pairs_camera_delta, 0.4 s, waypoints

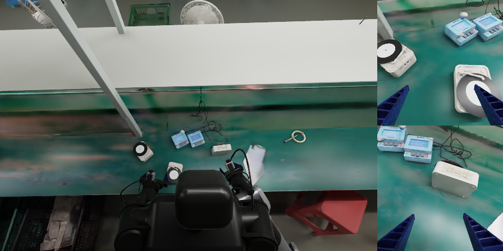R 233 251 1096, -24 -34 91, 89 -44 7, 77. L -192 293 1093, 14 -51 85, 99 13 -8, 103. Camera 1254, -2 -43 -90

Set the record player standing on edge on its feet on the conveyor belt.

R: position x=-3 y=-30 z=+13 rotation rx=-6.1 ry=+2.3 rz=-16.1 grip=-1
